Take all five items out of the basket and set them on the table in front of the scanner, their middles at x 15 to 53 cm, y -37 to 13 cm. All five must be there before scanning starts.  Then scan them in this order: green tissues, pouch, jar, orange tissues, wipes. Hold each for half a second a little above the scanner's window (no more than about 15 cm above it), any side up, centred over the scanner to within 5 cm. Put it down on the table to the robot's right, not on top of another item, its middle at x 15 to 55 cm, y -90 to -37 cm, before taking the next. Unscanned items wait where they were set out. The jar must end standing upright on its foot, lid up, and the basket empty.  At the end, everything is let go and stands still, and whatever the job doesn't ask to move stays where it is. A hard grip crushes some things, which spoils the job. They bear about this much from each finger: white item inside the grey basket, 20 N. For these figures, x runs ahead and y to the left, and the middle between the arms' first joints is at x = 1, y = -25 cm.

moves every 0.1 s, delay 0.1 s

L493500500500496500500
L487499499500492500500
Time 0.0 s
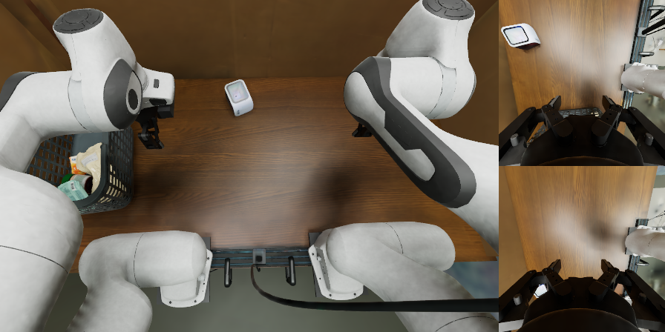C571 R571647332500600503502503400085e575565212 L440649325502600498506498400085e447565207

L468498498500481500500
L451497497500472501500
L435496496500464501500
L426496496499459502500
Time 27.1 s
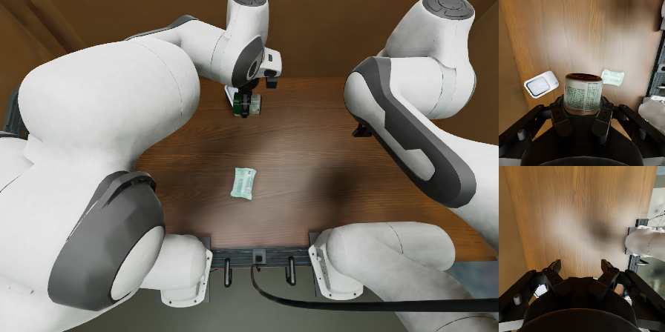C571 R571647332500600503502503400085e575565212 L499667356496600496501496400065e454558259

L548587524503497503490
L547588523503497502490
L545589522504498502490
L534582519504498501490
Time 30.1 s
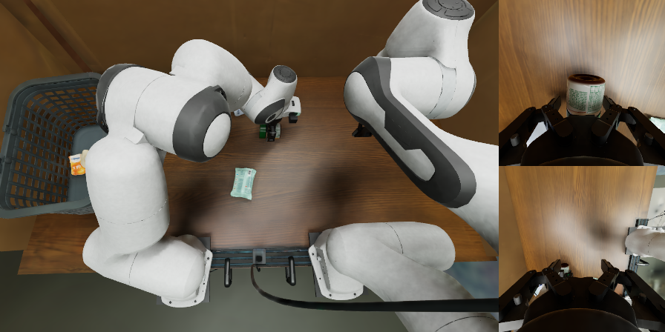C571 R571647332500600503502503400085e575565212 L520722364493600500504500400085e467581298

L496431495499496500500
L480413484498486500500
L464404474496477501500
L451403464496470501500
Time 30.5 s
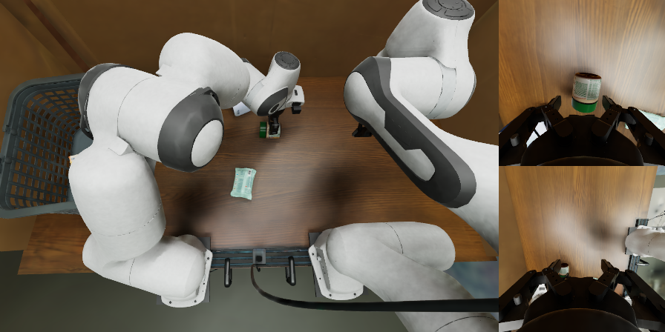C571 R571647332500600503502503400085e575565212 L520707366494600500511501401085e464574291

L444407458495466501500
L443411455495465501500
L444414454496464501500
L441420454496463500500
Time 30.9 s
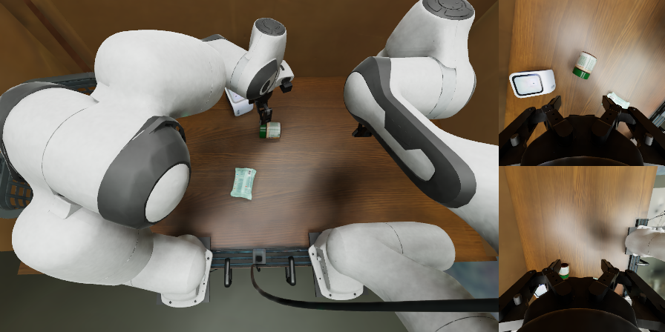C571 R571647332500600503502503400085e575565212 L505681360493600496543499410085e457562271

L438424454496462499500
L431433455496463499500
L427441456496465499500
L421453457496469498500
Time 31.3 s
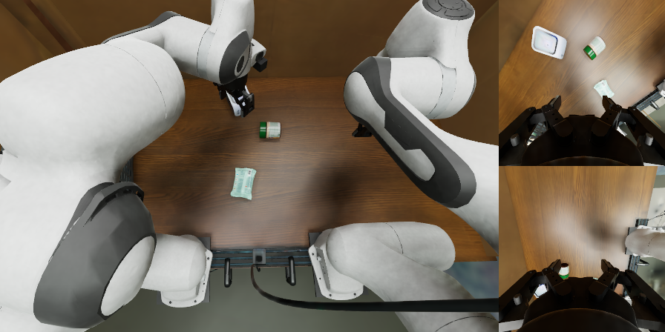C571 R571647332500600503502503400085e575565212 L485659352494600492574499432085e451557250

L418462458496473497500
L415475460496476497500
L414483462497477496500
L413491464497479497500
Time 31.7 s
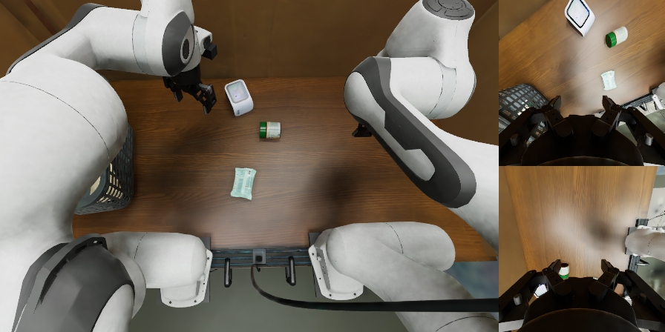C571 R571647332500600503502503400085e575565212 L458648344497599489590498457085e447556235

L411495466497481498500
L410497468497483498500
L411498469497484498500
L411497470497484498500
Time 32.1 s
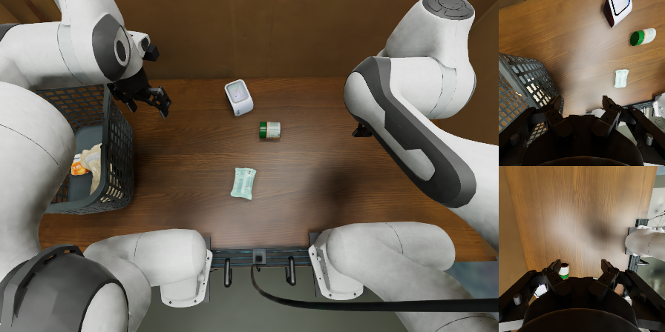C571 R571647332500600503502503400085e575565212 L428647338500599488598497479085e446557229

L412497472497484498500
L412497474496484498500
L411498479496484498500
L412509482496482498500
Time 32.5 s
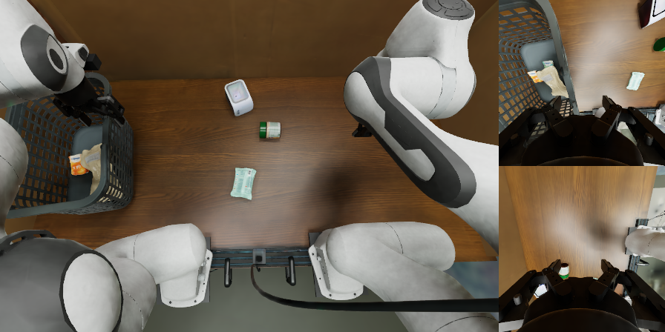C571 R571647332500600503502503400085e575565212 L402647330502599488600497497085e446557229

L414521483496481497500
L427545485496479497500
L440564485496479498500
L462579487496479498500
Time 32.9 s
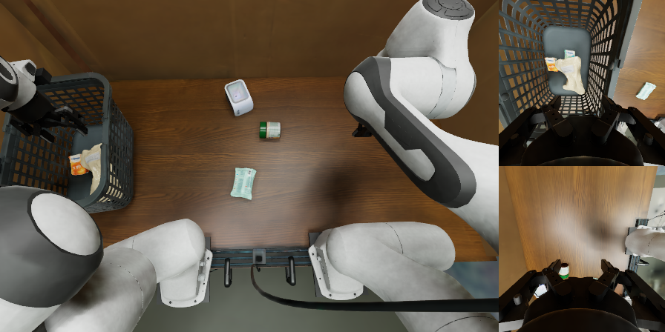C571 R571647332500600503502503400085e575565212 L373655322506599487597497523085e440556239

L481587489497480498500
L496580492498483497500
L503570494500485497500
L505548497501488497500
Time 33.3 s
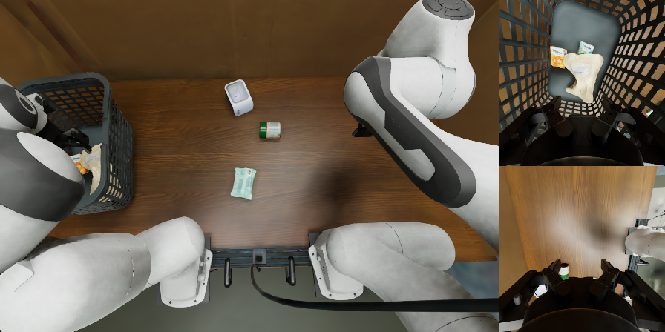C571 R571647332500600503502503400085e575565212 L365679317508598484591499540085e433557252

L504532499501491498500
L503515501502494498500
L503505503502496498500
L503500503503497498500
